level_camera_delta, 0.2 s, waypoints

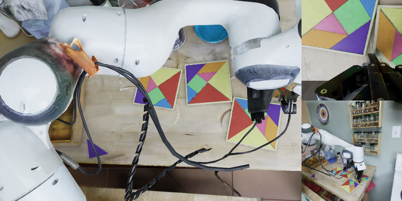R 162 824 245, 0 100 -2, 6 2 100, 0. Camera 856, -22 93 30, 97 23 0

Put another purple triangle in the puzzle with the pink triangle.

R502499506502473500501
